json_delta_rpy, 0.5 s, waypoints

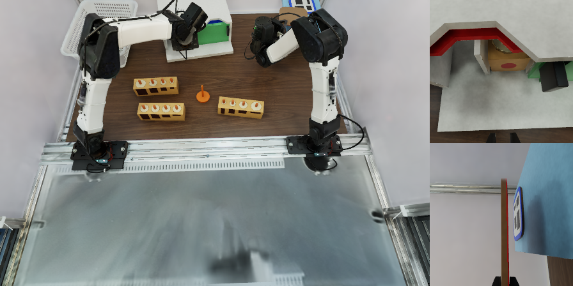R 491 -328 140, 73 -68 -2, -4 -2 -100, 5. L 442 84 97, 66 11 -74, 14 -99 -2, 10. Camera -291 -23 746, 39 -1 -92, -3 -100 0

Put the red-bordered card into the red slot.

{"right": {"position": {"x": 0.7, "y": -0.7, "z": 6.0}, "rotation": {"roll": 0.2, "pitch": -1.1, "yaw": -0.5}, "grip": 0.00}, "left": {"position": {"x": 0.0, "y": 0.3, "z": -0.1}, "rotation": {"roll": 0.1, "pitch": 0.0, "yaw": 0.0}, "grip": 0.10}}
